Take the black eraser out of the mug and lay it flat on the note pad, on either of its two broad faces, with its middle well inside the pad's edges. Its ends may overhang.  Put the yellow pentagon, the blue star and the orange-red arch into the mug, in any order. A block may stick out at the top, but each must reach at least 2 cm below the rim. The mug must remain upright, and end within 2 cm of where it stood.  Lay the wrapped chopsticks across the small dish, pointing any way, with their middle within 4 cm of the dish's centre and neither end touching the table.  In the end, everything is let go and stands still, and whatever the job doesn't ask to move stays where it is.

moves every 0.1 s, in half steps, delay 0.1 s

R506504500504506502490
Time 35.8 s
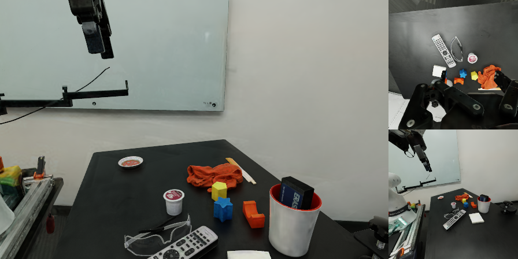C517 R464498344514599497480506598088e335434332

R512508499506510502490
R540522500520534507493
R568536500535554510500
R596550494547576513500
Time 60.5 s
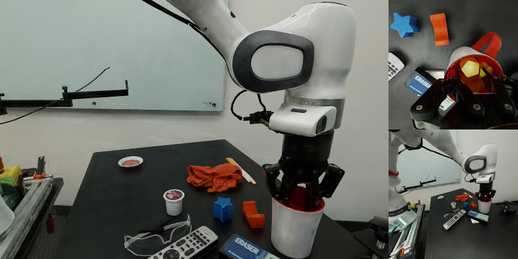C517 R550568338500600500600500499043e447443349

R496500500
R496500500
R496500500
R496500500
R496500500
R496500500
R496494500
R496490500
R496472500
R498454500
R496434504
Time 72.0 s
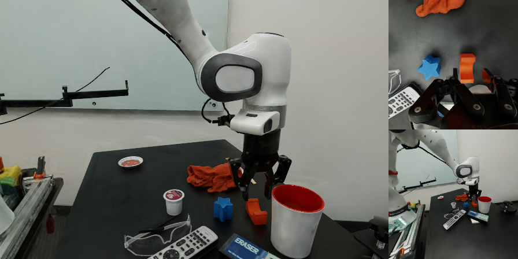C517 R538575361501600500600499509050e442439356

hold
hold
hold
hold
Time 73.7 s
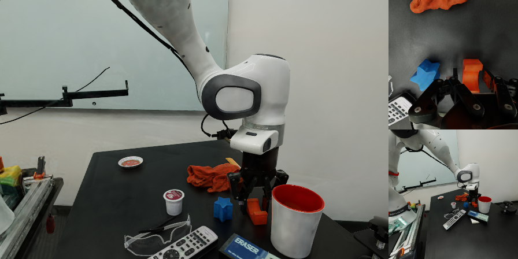C517 R538584361499600500599501511050e446444357

hold
R500502500500500500460
R498500500500500500460
R498500500500500500460
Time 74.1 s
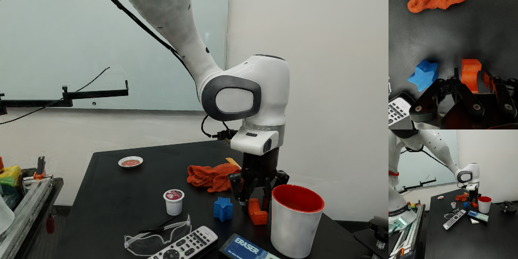C517 R538584361500600500599500511042e447444357

R500500500500500500463
R498500500500500500471
R498500500500500500471
R498500500500500500471
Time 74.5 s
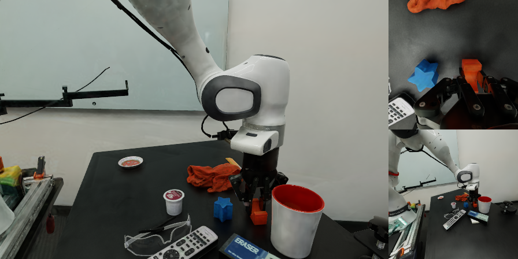C517 R538584361500600500599500511029e446444357

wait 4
R498490500
R498480500
R498438500
R498398500
R496354498
R488326497
R483314491
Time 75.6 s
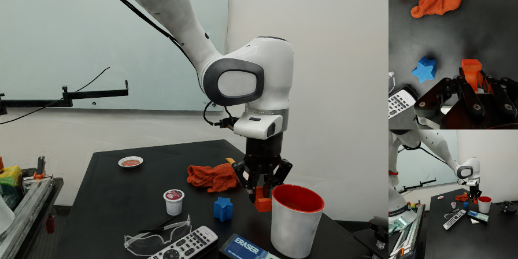C517 R540573362502600502599498511029e442440355

R481316489494500504490
R496352460494502504490
R512386433492502504490
R534460394492504504490
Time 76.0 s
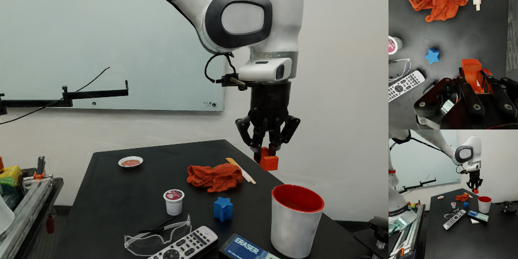C517 R541548360502600503599497512029e433431352

R550522369492502506490
R545552385492500506490
R539562416494500508490
R530542460496500506490
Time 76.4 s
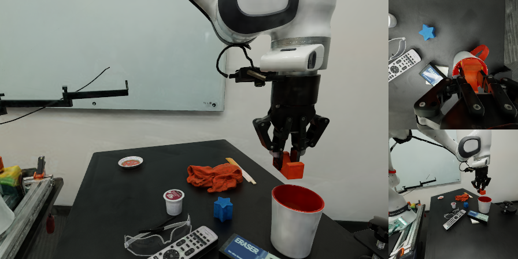C517 R546548343502600501599498511029e435432349

R523518489
R516500501
R510492503
R506490502
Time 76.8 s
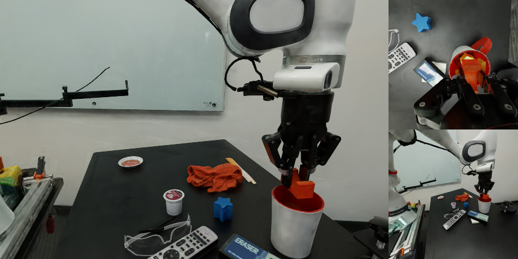C517 R549552340501600500599499511029e440436348

R502494502
hold
hold
hold
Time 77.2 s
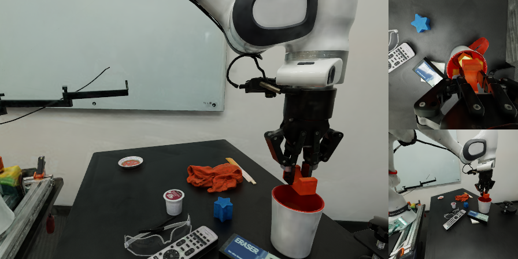C517 R550551340500600500599500512029e440436348

hold
hold
hold
hold
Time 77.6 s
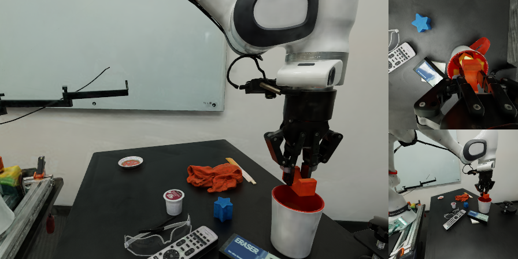C517 R549552340500600500599500512029e440437349

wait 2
R500516500
R502532500
R504552498
R508568498
R512570495
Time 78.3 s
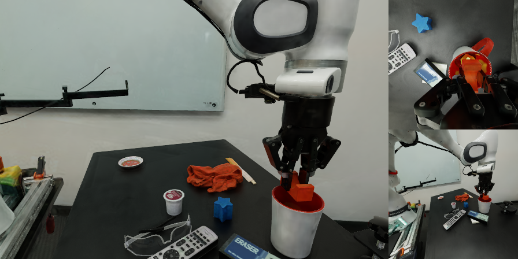C517 R548556340498600500599502511029e442438349

R512568497
R512554497502498494490
R512542499502498494490
R512524501502498494490
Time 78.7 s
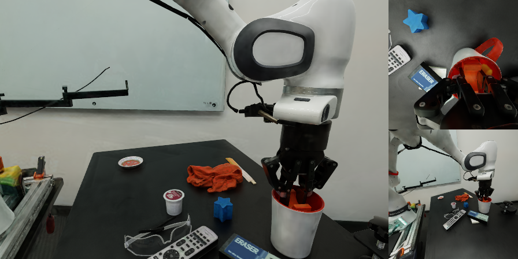C517 R549565340497600499599503510029e445442350

R510514501502496494490
R510506501502496494490
R510504501502496494490
R510504501502496494514
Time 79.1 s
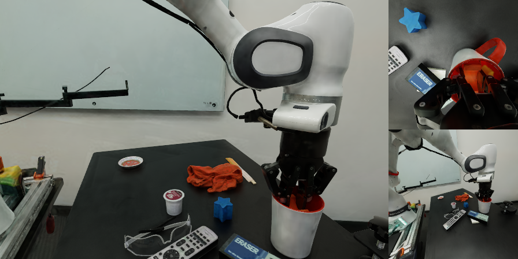C517 R549567340498600499600502510029e446443350

R508504502502496494509
R508504502502496494509
R508504502502496494500
R504504502
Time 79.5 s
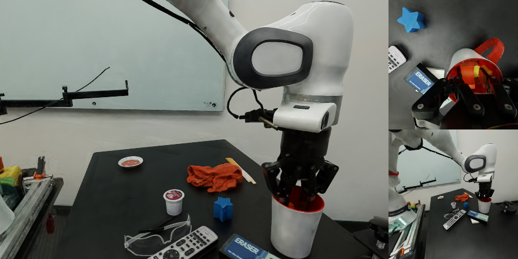C517 R550567340499600499599501510038e447443350

R500504500
R496502498
R494502496
R494500498
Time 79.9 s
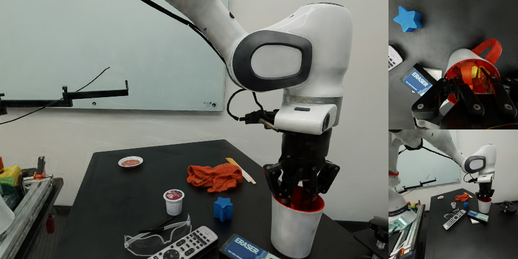C517 R551568340501600499599499511038e447443350

R494498502
R494498504
R496492504
R496486502
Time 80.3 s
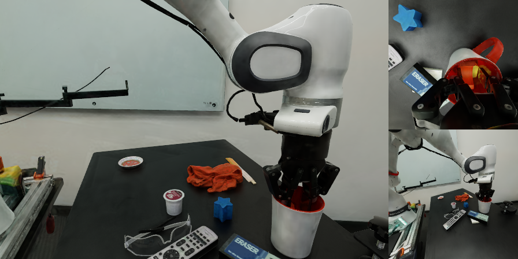C517 R550568339501600500599499511038e447443350

R498470502
R498452500
R496436498
R492424496
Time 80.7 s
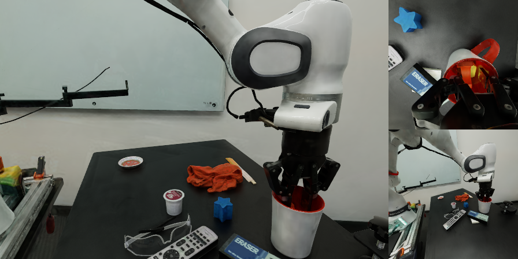C517 R551565340502600500599498512038e446442349

R476408503
R464396508
R424412531496502506524
R385434553496504506524
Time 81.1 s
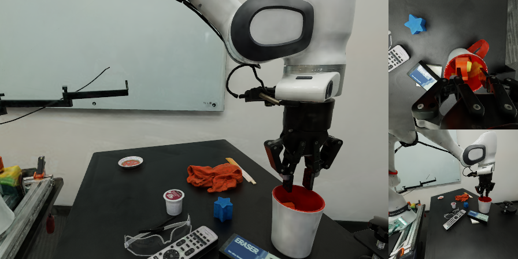C517 R550554342503600502599497512039e440436349

R350474573494504506520
R329502584494506504511
R346550571494506502500
R367586558496506500500
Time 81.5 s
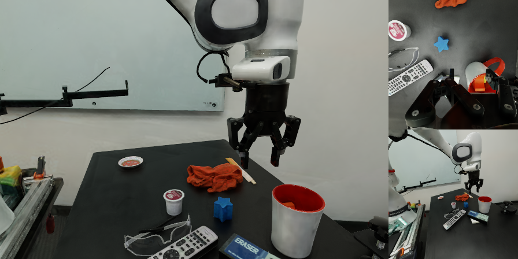C517 R532551354500600502599500513062e429428350

R411610527496506498500
R450620507496506498500
R482592495496506498500
R504564494496508500500
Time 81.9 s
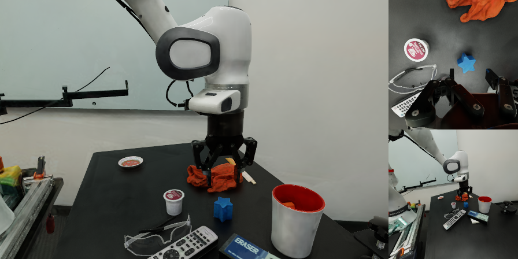C517 R517566360500600501599500514062e426426351

R514534497498506500500
R518512499498506500500
R518502501500506498500
R520498501500506498500
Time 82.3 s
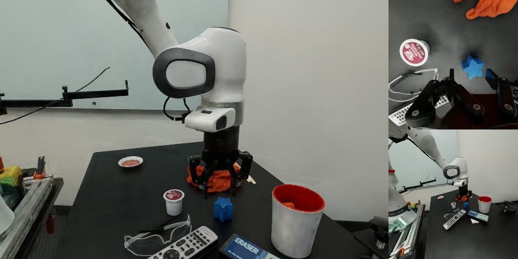C517 R516572359500600500599500513062e429428353

R518498501500506500500
R516498499
R514500499
R510502497
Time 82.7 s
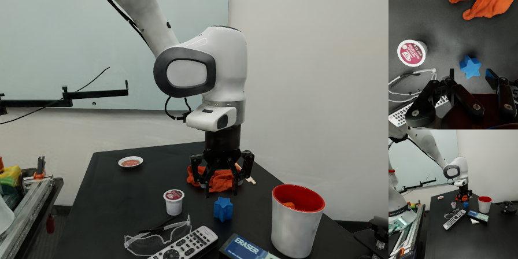C517 R517572360501600501599499512062e429429353

R506504498
R502504496
R498500496
hold
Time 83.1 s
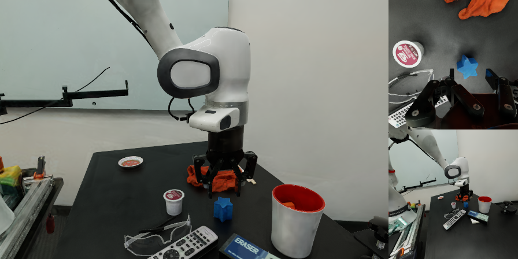C517 R519573360501600500599499511062e430429353

R496496500
R496498502
R496498502
R498498502
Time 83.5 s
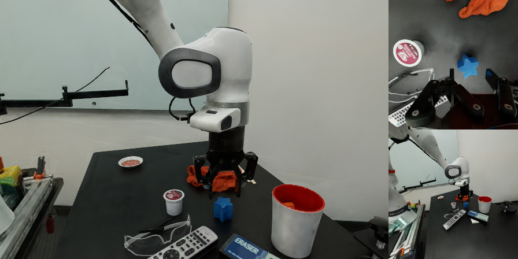C517 R518573359500600500599500510062e431430353

R498498502
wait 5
R498508500
R498518500
R498528500
R498538500
R500542500
R504540502
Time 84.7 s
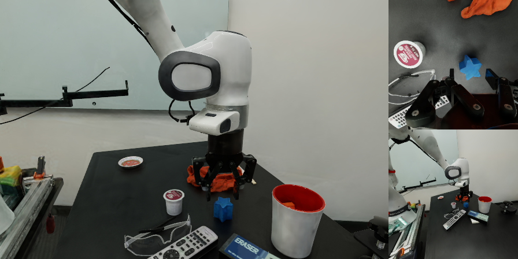C517 R517575359498600500600501510062e431430354

R508532504
R510524503
R510516503500498494500
R512512503502496494500
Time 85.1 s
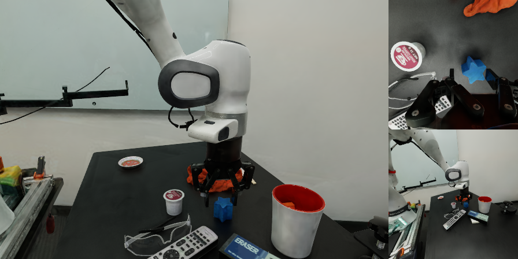C517 R517578359498600500600502509062e433432355

R510512505502496494500
R510512503
R506512502500498496460
R502508500500498498460
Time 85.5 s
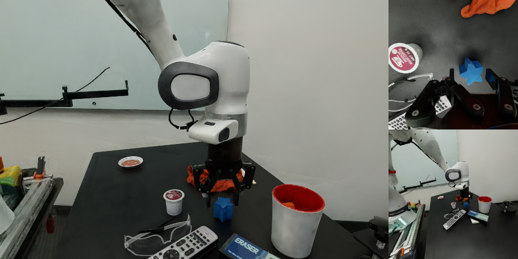C517 R518579360500600500600500509060e434432355

R500504498500498500460
R500500498500498500460
R500498498500498500460
R500498498500500500460
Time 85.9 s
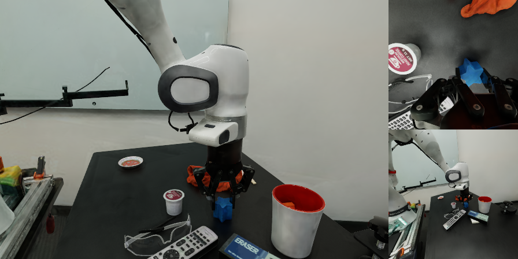C517 R518580360500600500599500510042e434433355

R500498498500500500460
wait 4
R500488498
R500480500
R500436500
R498396500
R496352498
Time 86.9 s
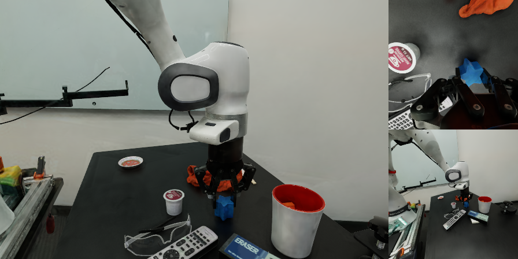C517 R519577360501600500599499511042e433431354

R492324496
R515320479
R538328464
R580374433496504504490
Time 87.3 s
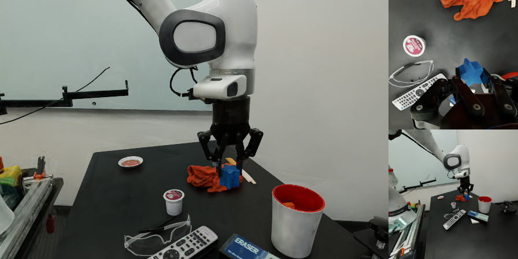C517 R522554358502600502599498512042e422424350

R617418411496504504490
R636476398494502506490
R648520399496502508490
R620550429496500508490
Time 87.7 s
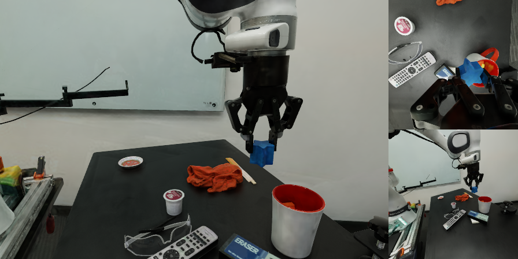C517 R536539346504600501599496510042e424425347

R592562457496500508490
R555548487496498508490
R532524504498498506490
R517502511
